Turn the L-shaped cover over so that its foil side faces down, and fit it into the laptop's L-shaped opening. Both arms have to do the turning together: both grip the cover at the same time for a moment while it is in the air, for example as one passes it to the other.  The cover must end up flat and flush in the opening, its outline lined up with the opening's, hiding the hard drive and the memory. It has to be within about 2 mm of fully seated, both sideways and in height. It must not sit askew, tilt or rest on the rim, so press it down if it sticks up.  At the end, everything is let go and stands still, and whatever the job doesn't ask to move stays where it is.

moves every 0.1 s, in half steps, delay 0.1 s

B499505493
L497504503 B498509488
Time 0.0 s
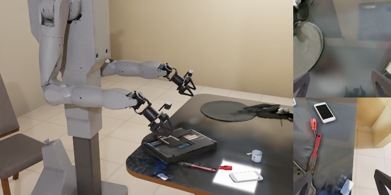C520 R528671602572562468470486406089e387640657 L573668739579559484470516406089e426640777 E500564

L497504503 B497513484
L497502503 B496516482
B495517481
B495518481
B495518481
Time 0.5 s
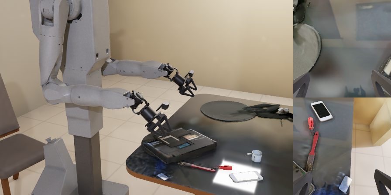C520 R524671601570562465466486407089e385640661 L574668736578559481466516407089e429640781 E500564

B495518481
B495518481
B495518481
B495518481
B494517481
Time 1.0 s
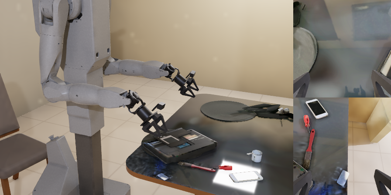C520 R519671601569562462462486409089e383640668 L576668734577559477461516409089e432640785 E500564

B494517481
B494517481
B495518481
B495518481
B495518481
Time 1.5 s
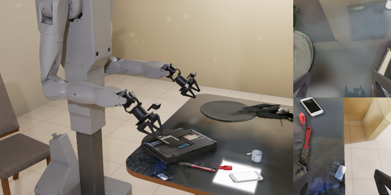C520 R514671601567562459457486411089e381640674 L577669731576559474457516411089e436640789 E500564

B495518481
B494517481
B494517481
B494517481
B495517481
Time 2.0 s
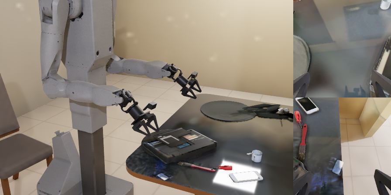C520 R508671602564562455453486413089e380640681 L578669728574559470452516413089e440640793 E500564

B495518481
B495518481
B494518481
B494517481
B494517481
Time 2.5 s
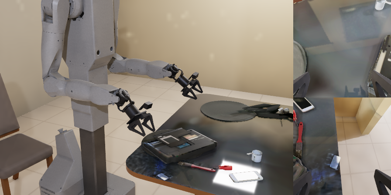C520 R503671602562562452448486415089e379640689 L579669725573559466448516416089e445640797 E500564

B495517481
B495517481
B495517481
B495518481
B495518481
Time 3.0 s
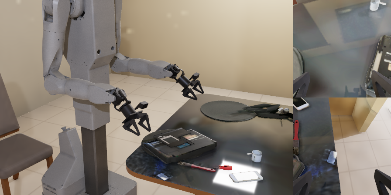C520 R497671603560562449444486418089e378640696 L579669721571559462444516419089e449640800 E500564

B495518481
B495518481
B496518481
B496517481
B496518481
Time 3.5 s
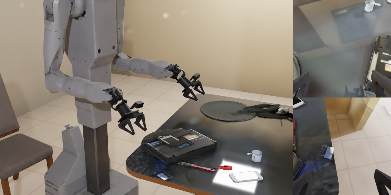C520 R492671605557562446440486421089e377640703 L580669719569559459440516422089e454640804 E500564

B497518481
B497518481
B497518481
B497518481
B497518481
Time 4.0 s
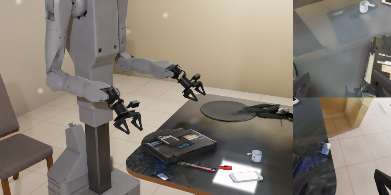C520 R486671606554562443436486424089e377640710 L580669715567559455436516425089e458640807 E500564

B497518481
B497518481
B497518481
B497518481
B497518481
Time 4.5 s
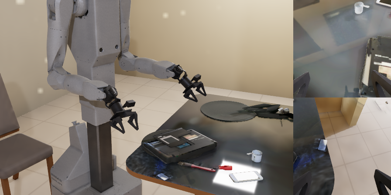C520 R481671608551562440432486428089e377640717 L580669712565559452432516428089e463640810 E500564

B497518481
B497518481
B497518481
B497519481
B497519481
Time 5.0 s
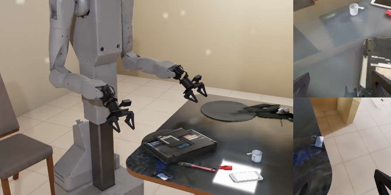C520 R476671610548562438429486431089e377640724 L580669709562559449429516432089e468640813 E500564

B496519481
B496518481
B496518481
B497518481
B497518481
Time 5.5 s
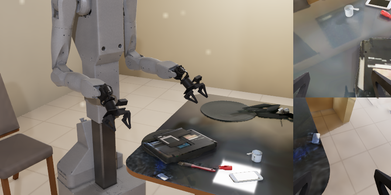C520 R471671612545562436425486435089e378640732 L580669706559559446425516435089e474640815 E500564

B497518481
B497518481
B497518481
B497519481
B496519481
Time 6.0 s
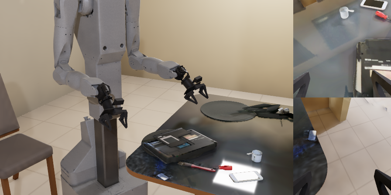C520 R466671614542562433422486439089e380640738 L580669703556559443422516439089e479640817 E500564

B496519481
B496518481
B497518481
B497518481
B497518481
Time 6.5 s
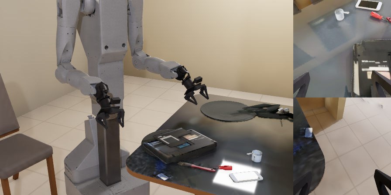C520 R462671617538562431419486443089e381640746 L580669700554559440419516443089e485640819 E500564

B496519481
B496519481
B497514487
B498510493
B500505497
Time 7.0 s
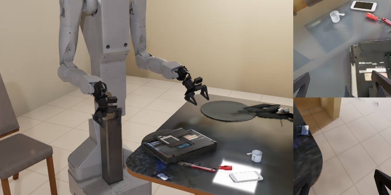C520 R458671620535562430417486447089e383640752 L579669697551559438417516447089e490640820 E500564

hold
hold
hold
L492504502502502497500
L482508503504506490500
L464518508509512482500
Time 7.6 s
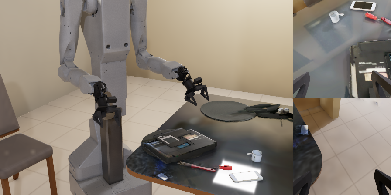C520 R457671620534562430416486447089e384640753 L579669696551559437416517448089e491640822 E500564

L449524513512516477500
L443528519512518472500
L442528521513520471500
L440528522514520469500
L442526521514520469500
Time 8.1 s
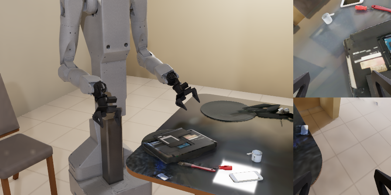C520 R457671620534562430416486447089e384640753 L565676699554554435416541464089e491638833 E500564

L442526518513520471500
L442526518513520468500
L443526519513520468500
L442530518513520471500
L443532519515518472500
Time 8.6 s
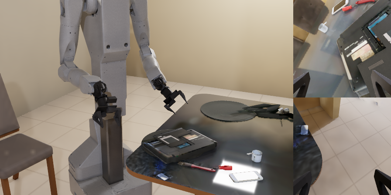C520 R457671620534562430416486447089e384640753 L548681702556545431427566484089e494636843 E500564

L443534519516518470500
L445534517514520469500
L448536515514520469500
L463542507514518469500
L468544499514518469500
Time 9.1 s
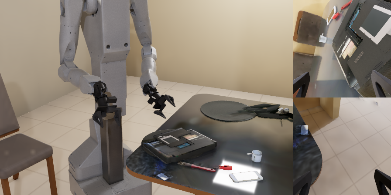C520 R457671620534562430416486447089e384640753 L532689705554539426446584505089e497634848 E500564

L480542487513518471500
L491534485511516474500
L498526487508510479500
L499520490506508483500
L495520492507508485500
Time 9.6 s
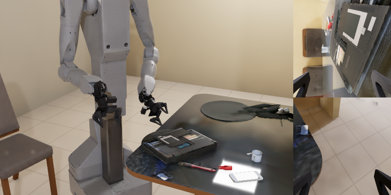C520 R457671620534562430416486447089e384640753 L526699703552535422467592520089e501634844 E500564

L497518493506508487500
L496516495504506490500
L500514496504504490500e496502491
L502508497503502495500
L497510498503504495500
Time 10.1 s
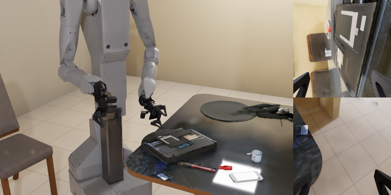C520 R457671620534562430416486447089e384640753 L525702702551533421478594525089e503635842 E500564

L491510495504504493500
L496512495504504493500
L500508496
L502504497
hold
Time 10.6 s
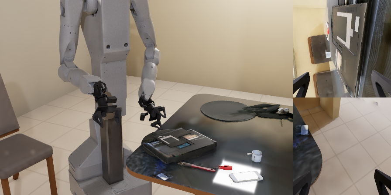C520 R457671620534562430416486447089e384640753 L525704701550533420482594528089e503635840 E500564

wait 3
L503504492
L506508487
L512514472498502499500
L516518463
L513512471
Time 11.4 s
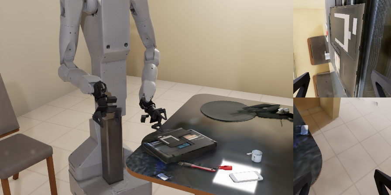C520 R457671620534562430416486447089e384640753 L526707698550533420483594528089e503636837 E500564

L511504474
L511504474
L514508478
L508502484
L507498485
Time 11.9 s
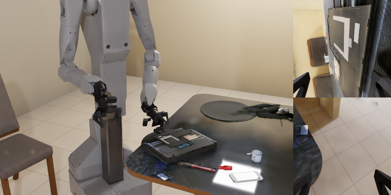C520 R457671620534562430416486447089e384640753 L529709692550532420483595528089e503637830 E500564

L507500488
L509502489
L510500487
L507500488
L507500488
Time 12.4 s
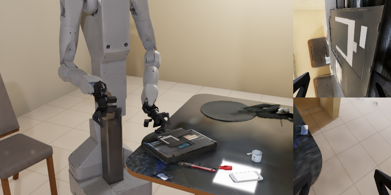C520 R457671620534562430416486447089e384640753 L530709689550532419484595527089e504637827 E500564

L504500493
hold
hold
hold
R500500500500500500492 L500502500500500500492
R500500500500500500492 L500502500500500500492
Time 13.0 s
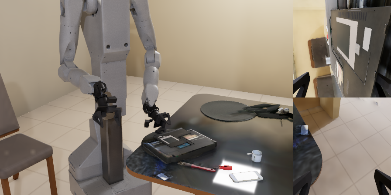C520 R457671620534562430416486447085e384640753 L531709688550532419484595527086e504637826 E500564

R500498500500500500485 L502500501500500500485
R500500500500500500485 L500498500500500500485
R500500500500500500485 L500498500500500500485
R500500500500500500492 L500498500500500500485
L500498500500500500485
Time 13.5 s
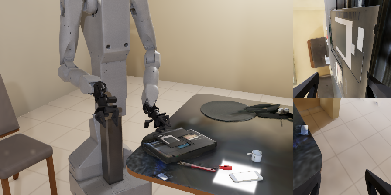C520 R457671620534562430416486447061e384640753 L531709688550532419484595528060e504637826 E500564

L502498501500500500485
L502500501500500500485
L500500500500500500485
L498500499500500500485
L500500500500500500485
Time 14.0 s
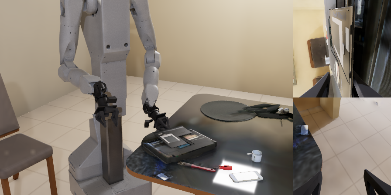C520 R457671620534562430416486447060e384640753 L531709688550532419483595528028e504637826 E500564

L500498500500500500485
L500498500500500500488
L500500500500500500492
L500500500500500500495
hold
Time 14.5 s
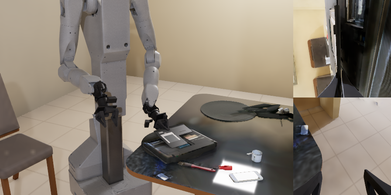C520 R457671620534562430416486447060e384640753 L531709688550532419484595527004e504637826 E500564

hold
hold
L500490500501500503497
L500476500499498506498
L498448499492496514498
L499428502488496516498
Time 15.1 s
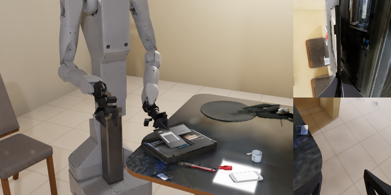C520 R457671620534562430416486447059e384640753 L530707687549534420479594527003e504637827 E500564

L502444501489498510498
R505500503498498499500 L504444498490496513498
R512502507495498497500 L503436495486492522498
R525504513489496495500 L502430485480492528498
R533508518485492493500 L504448479479492530498
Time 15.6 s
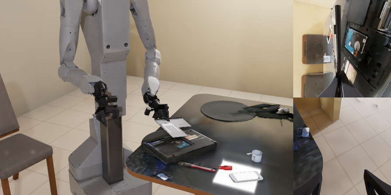C520 R459670620536559428417486447059e384640753 L531693687547536419462591518003e504636833 E500564

R538516526485492493500 L508464476481490531498
R538518526483492494500 L501464472480490532498
R539516524483492494500 L500462469479490534498
R541514525484492492500 L503464469480490532498
R537514523484492492500 L506464471478490531498
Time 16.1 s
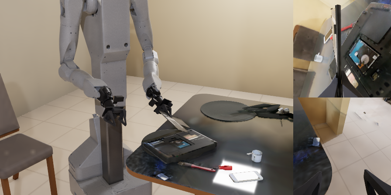C520 R469672625545544423420482443059e383640757 L534685681543537418436577501003e498638831 E500564

R539514524484492492500 L506464471478490531498
R539514524484492492500 L506464471480488532498
R538512521484492492500 L506464471479488534498
R540514522483492494500 L505462470479488534498
R540512522481492493500 L506462471480490532498
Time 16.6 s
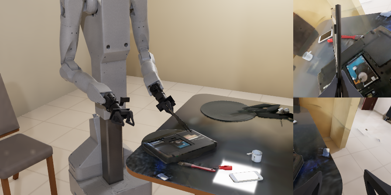C520 R479674631554528420422479440059e385640759 L536679675540536416417553483003e491639825 E500564

R542512524482492491500 L507462469480490532498
R541510521484492492500 L509462470480488532498
R541508518484492492500 L510460469480488532498
R541506518482492491500 L508458468478488531498
R538510519481492493500 L510460469478488531498
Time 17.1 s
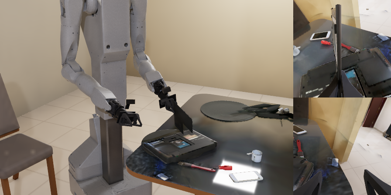C520 R489677637561511421425474439059e387640759 L538672669537536414407522470003e483640818 E500564

R537512520483492494500 L510462469479488534498
R534512521484492492500 L510462469481488535498
R531510522484492492500 L510462469482488533498e493498465
R533512523484492492500 L510464469480488532498e502498471
R531512522484492492500 L517466473481490531498
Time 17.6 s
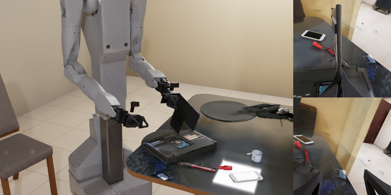C520 R497679643566494425428469438059e392640755 L540664662534532412410486460003e476640809 E500564

R532512520484492492500 L517468473483488532498
R532510520482492491500 L512470472483488532498
R532510520484492492500 L502476473487492525498e510498480
R531508519487492494500 L498484480491496518498e528502496
R523504512490496496500 L511492493495496509498
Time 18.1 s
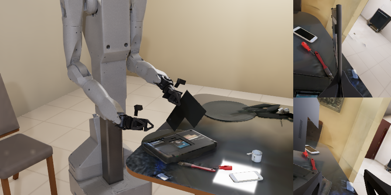C520 R504682648570478432430465438059e398640750 L541657655532528409420456458003e474639802 E500564

R518504509490496496500e509496470 L525500506499494502498
R515504509491496495500e506496468 L509502501e529502511
R513504506492496498500 Le535502515
R503502495494500499500 L506500501
R506502501494498499500 L516500505
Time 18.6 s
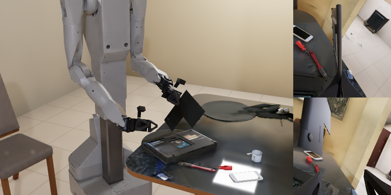C520 R508684651572471437430462439059e402639745 L542656654532527409421454459003e480639804 E500564

R509502505495498497500 L511500502
R511504509494496499500e504496474 Le527500510
R512502507e499496478 Le527500510
R506498499 L503500502
R491498488 L505502503
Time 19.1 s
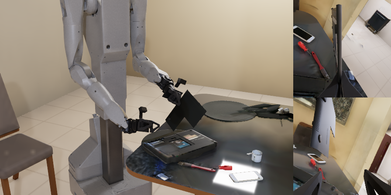C520 R512684654573468440432461438059e403638742 L543656655533527410422455458003e483640805 E500564

R494500494
L496500500
hold
hold
hold
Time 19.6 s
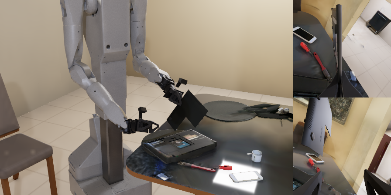C520 R511684653573467440432460439059e404638741 L544656655534527410422455457003e484640805 E500564

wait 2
R510500499
R519498500500502500500
R542496500498504499500
R566494503497504498500
R581490503e578478468
R579486502497500498500e575476466
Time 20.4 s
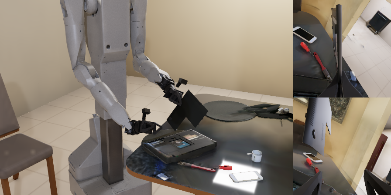C520 R517685653570467437429460442059e411636739 L544656655534527410422455457003e484640805 E500564

R553488495
R537490490498502499500
R535492493
R534496495498502499500
R527494502
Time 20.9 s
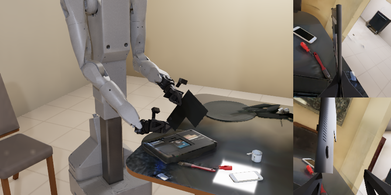C520 R528683650569465436427460444059e424632733 L544656655534527410422455457003e484640805 E500564

R525492501
R521490496
R519492493
R519492493
R515494498
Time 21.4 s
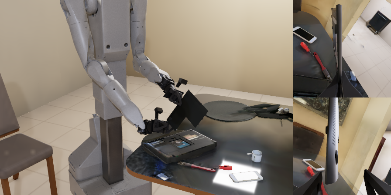C520 R532683649568465436427460444059e430629732 L544656655534527410422455457003e484640805 E500564

R517490499e506494490
R515492498e507492488
R509494494
R503496492
hold
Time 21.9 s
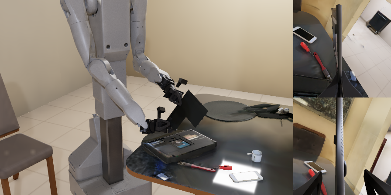C520 R535681649569464437428460444059e433627730 L544656655534527410422455457003e484640805 E500564

hold
hold
hold
R500498500499498502492
R500498500500498500492
R500498500500500500485
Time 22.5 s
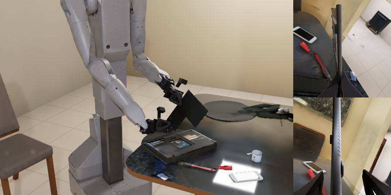C520 R536681649569464437428460443051e433627729 L544656655534527410422455457003e484640805 E500564

R500500500499500502485
R502500501500500500485
R498500499500500500485
R500500500500500500485
R499500502500500500485
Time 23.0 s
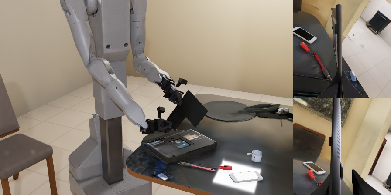C520 R535681649569464437428460443022e433627729 L544656655534527410422455457003e484640805 E500564

R500498500500500500488
R500500500500500500491
R500500500500500500494
hold
hold
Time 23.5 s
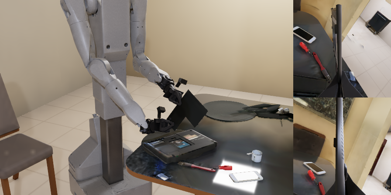C520 R536681649569464438428460443002e433627729 L544656655534527410422454457003e484640805 E500564

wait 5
L500500500499498502527
L500500500499498502527
L500500500500500500521
hold
hold
hold
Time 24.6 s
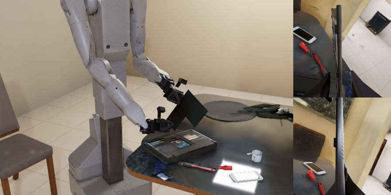C520 R536681649569464438428460443002e433627729 L544656655534527410422454457030e483640806 E500564

hold
L495498509
L493494519
L485490540
R497498501499500502498 L477486556
R492500502492498509498 L481490561504502500500e501502567
R486504503486496515498 L485498559507504500500e509500565
R476510504479494522498 L500504549510508499500
